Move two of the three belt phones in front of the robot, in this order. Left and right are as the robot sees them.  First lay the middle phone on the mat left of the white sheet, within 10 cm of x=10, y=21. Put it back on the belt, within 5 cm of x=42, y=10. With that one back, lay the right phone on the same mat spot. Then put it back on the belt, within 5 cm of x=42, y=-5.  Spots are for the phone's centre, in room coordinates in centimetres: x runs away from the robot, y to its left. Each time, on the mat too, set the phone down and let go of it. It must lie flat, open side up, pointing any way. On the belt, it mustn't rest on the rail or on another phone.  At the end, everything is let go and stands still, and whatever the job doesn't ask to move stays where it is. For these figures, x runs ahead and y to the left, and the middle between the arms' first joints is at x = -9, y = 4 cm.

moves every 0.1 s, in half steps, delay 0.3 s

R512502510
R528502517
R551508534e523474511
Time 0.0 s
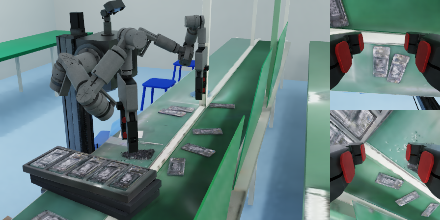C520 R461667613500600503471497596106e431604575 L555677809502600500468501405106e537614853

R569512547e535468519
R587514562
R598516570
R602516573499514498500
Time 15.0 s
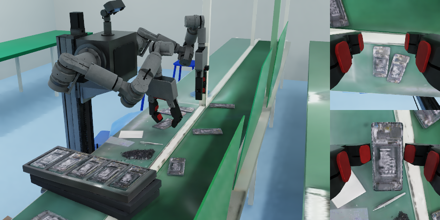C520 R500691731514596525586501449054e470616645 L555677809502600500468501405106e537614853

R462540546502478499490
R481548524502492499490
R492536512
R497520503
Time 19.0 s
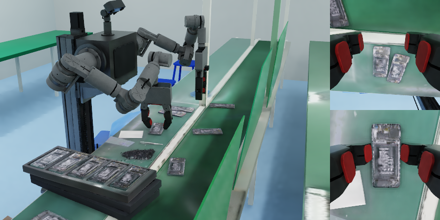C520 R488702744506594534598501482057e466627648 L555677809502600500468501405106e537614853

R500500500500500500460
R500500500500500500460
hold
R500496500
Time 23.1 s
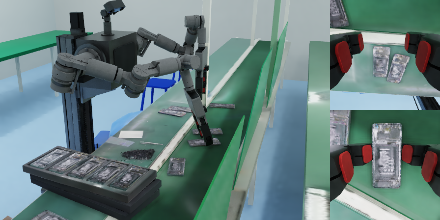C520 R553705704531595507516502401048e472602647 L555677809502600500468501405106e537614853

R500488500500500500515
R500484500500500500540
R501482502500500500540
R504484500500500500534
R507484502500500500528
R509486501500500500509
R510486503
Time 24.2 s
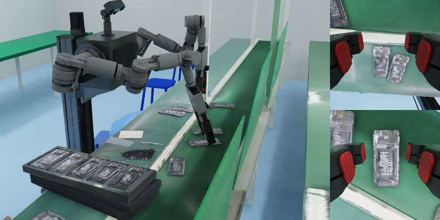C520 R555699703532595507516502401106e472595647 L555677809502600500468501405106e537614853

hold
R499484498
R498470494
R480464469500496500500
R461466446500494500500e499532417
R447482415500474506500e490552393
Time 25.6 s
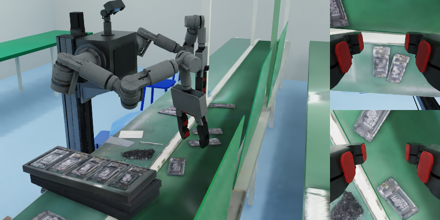C520 R533692672514596524575506434106e463605610 L555677809502600500468501405106e537614853

R434508407501446487500
R444526423501468491500
R457540441501488497500
R477540468
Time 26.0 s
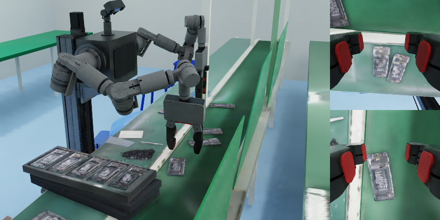C520 R520693653504594533597503478106e455609597 L555677809502600500468501405106e537614853

R492536490
R500518500
R500506500
hold
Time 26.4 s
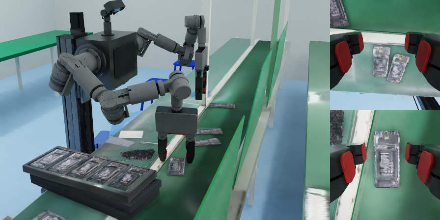C520 R512700643502594534599502488106e447614589 L555677809502600500468501405106e537614853

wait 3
R506502493
R512506487500498500500
R511510490
R506512493
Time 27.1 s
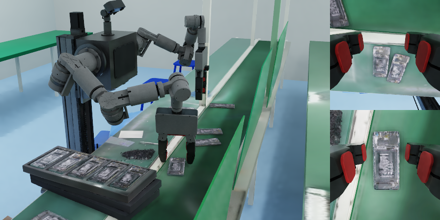C520 R513701643503594534599502488106e447615589 L555677809502600500468501405106e537614853

R502510495
R502512493
R500514489
R499516485
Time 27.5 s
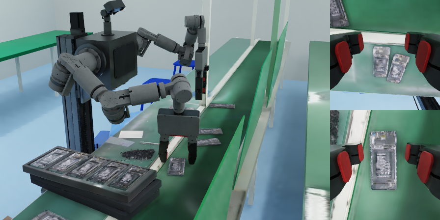C520 R515701642503593535599502488106e448614590 L555677809502600500468501405106e537614853

R499516485497494499500
R498516484497494497500
R498518484499494496460
R499520485499494498460
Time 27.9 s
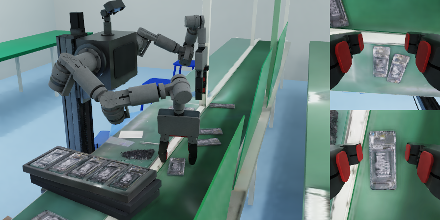C520 R515701642503593536599502486106e448614589 L555677809502600500468501405106e537614853

R496512495501500502462
R500500500500500500460
R500500500500500500496
R503496497
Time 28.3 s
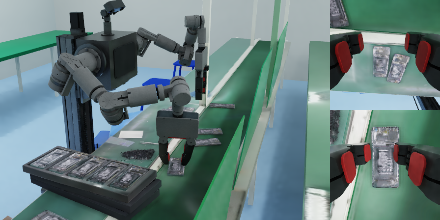C520 R514703640502593536599502489038e447615589 L555677809502600500468501405106e537614853

R503494497
R500486500
R500480500
R500472500
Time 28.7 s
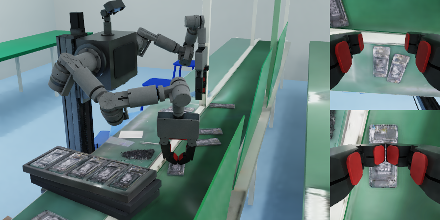C520 R514703640503594535599501489002e447615589 L555677809502600500468501405106e537614853

R499468498
R499470503500500500540
R500472504500500500540
R500482506500500500540
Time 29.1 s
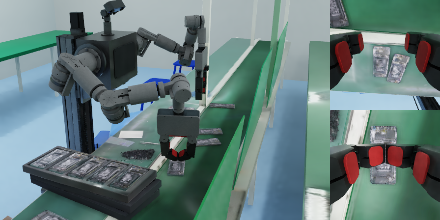C520 R514699639503594534599501490001e447613589 L555677809502600500468501405106e537614853

R500490506500500500540
R500496506500500500540
R500498506500500500534
R500498504500500500535
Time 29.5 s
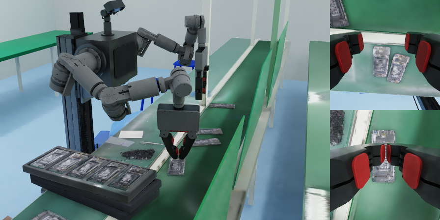C520 R514695639503594534599501489051e448610589 L555677809502600500468501405106e537614853

R501500502500500500513
R500500500
hold
hold
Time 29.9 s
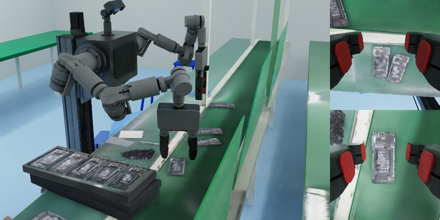C520 R514694640503594534599501489106e448610589 L555677809502600500468501405106e537614853

R500512500
R498524501498502501500
R499534503
R499540503496500501500
R498532501
R498522501
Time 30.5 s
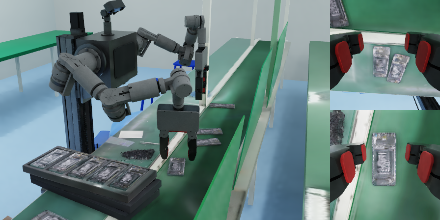C520 R514697642503594535599501489106e448612589 L555677809502600500468501405106e537614853

R499514498
R500508494
R499506492
R498506490
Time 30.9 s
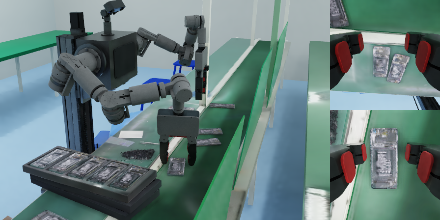C520 R514702642502594533599501489106e448614590 L555677809502600500468501405106e537614853

R498506488
R498506488
R499506492500502500460
R499508496500502500460
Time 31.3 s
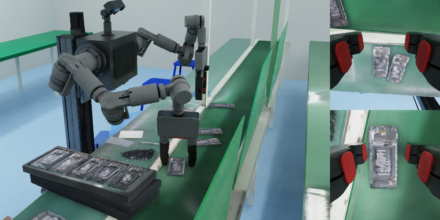C520 R514703641503594533599501489106e447615589 L555677809502600500468501405106e537614853

R499508496498500501460
R499504498498500501460
R499502498500500500460
R499502498500500500460
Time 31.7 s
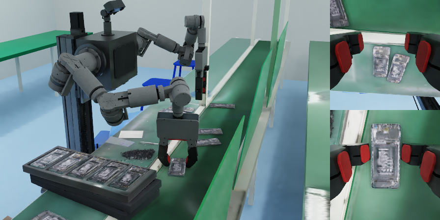C520 R514705639503594533599501489058e447616589 L555677809502600500468501405106e537614853

R500500500500500500460
R500500500500500500460
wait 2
R500484500
R500470500
R497448516
R493432534
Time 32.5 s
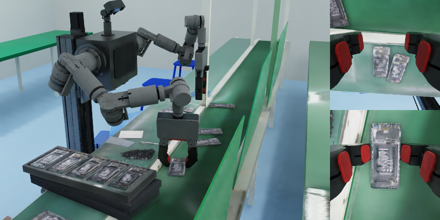C520 R514705639502594533599501489053e447615589 L555677809502600500468501405106e537614853

R485444574
R478466602
R473486619
R471496619500502500490
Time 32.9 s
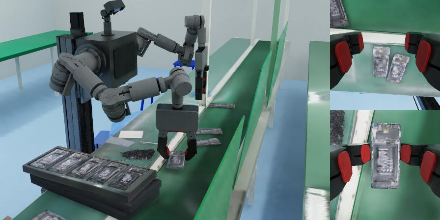C520 R513695643503595532599501488053e449612590 L555677809502600500468501405106e537614853

R472500621
R474500620
R474500620502502499490
R472498621
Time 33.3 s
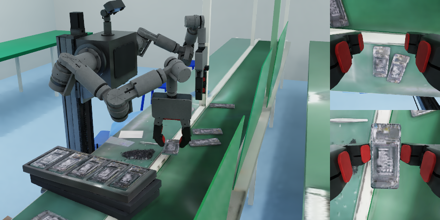C520 R507692667502595532599502487053e454614596 L555677809502600500468501405106e537614853

R472498621e537524582
R472498621500502500490e536526593
R472500621
R472500621
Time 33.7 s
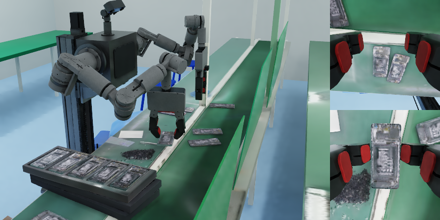C520 R501692692503595532599502486053e461616608 L555677809502600500468501405106e537614853

R472498621
R473498623500502500490e517504604
R474504620e509506605
R473510617
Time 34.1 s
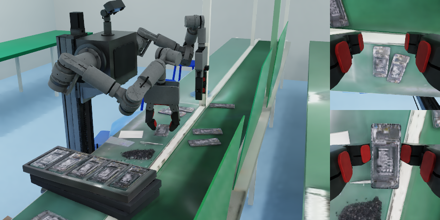C520 R496692717503595532599502485053e467619627 L555677809502600500468501405106e537614853

R481530586
R487546558
R494542525
R496528508
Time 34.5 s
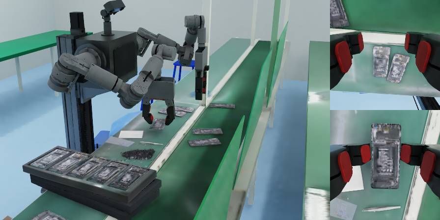C520 R491694741504595532599501484053e469619646 L555677809502600500468501405106e537614853

R498516501e492526503
R499508503e493522505
R501504502
hold
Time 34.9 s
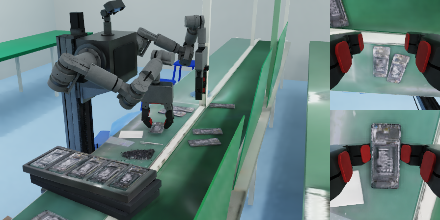C520 R489702745504595531599501484053e469618648 L555677809502600500468501405106e537614853

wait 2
R498494501500500500514
R498488501500500500511
R500484500500500500537
R500482500500500500537
R501482504500500500533
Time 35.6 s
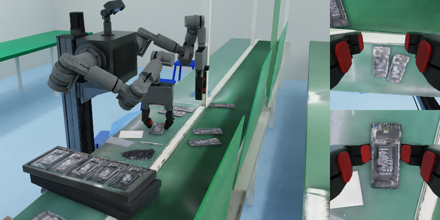C520 R490702745504595531599501484053e469619648 L555677809502600500468501405106e537614853

R501484508500502500529
R502486510500502500510
R501488508
R502494506
